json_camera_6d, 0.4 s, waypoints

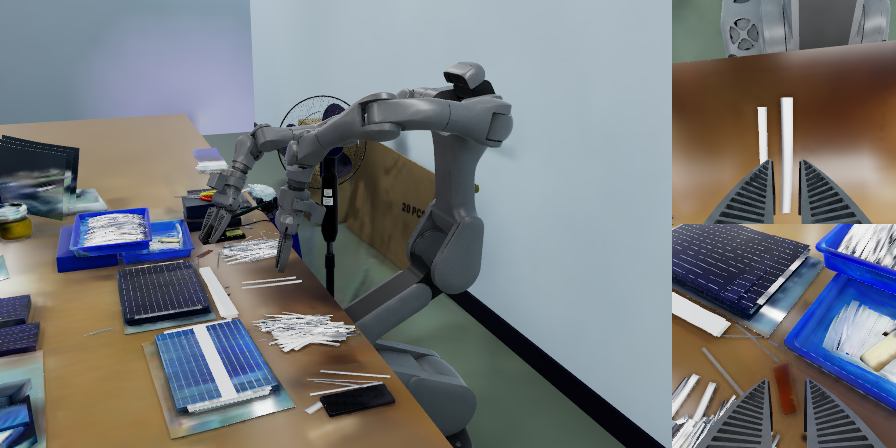R -418 45 2117, -38 91 -19, -79 -21 57, 35. L -163 122 1885, -22 94 28, 26 33 -91, 25. Base. Camera 820, 0 -94 -34
{"right": {"position": [-0.418, 0.045, 2.117], "rotation": [-0.479, -0.366, -0.798, -0.793, -0.209, 0.572], "gripper": 0.035}, "left": {"position": [-0.163, 0.122, 1.885], "rotation": [0.941, 0.124, 0.314, 0.260, 0.330, -0.907], "gripper": 0.025}, "base": [0.000, 0.000, 0.000]}

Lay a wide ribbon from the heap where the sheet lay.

{"right": {"position": [-0.421, 0.054, 2.115], "rotation": [-0.479, -0.364, -0.799, -0.795, -0.207, 0.570], "gripper": 0.034}, "left": {"position": [-0.142, 0.138, 1.827], "rotation": [0.951, 0.151, 0.270, 0.207, 0.338, -0.918], "gripper": 0.026}, "base": [0.000, 0.000, 0.000]}
